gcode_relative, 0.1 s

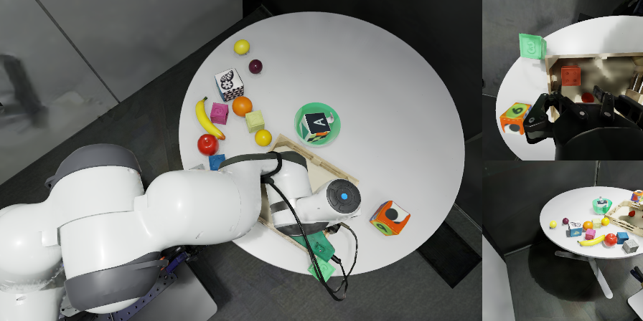R 565 -282 98, 0 0 -100, -26 96 0, 78. Camera 340 -255 1063, 18 24 -95, 78 -63 -1

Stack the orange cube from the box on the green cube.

G91 G1 X-1.8 Y-2.4 Z-1.8 A-0.1 B-0.2 C0.3 S77.2
